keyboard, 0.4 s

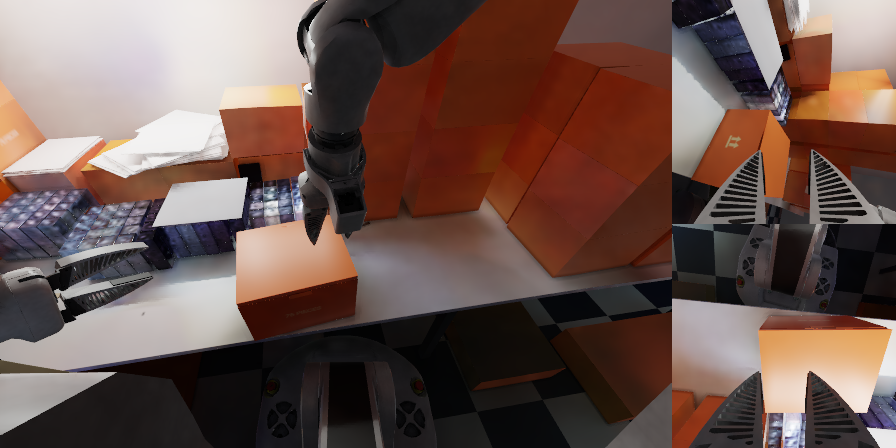R -14 393 373, -5 98 20, -97 0 -26, 58. L -354 388 297, 57 34 75, 20 -94 27, 58. Base. Head 0 44. Camera 682, 0 70 72, 100 1 0

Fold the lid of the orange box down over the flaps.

R> d3 r8 w2 L> r1 z2
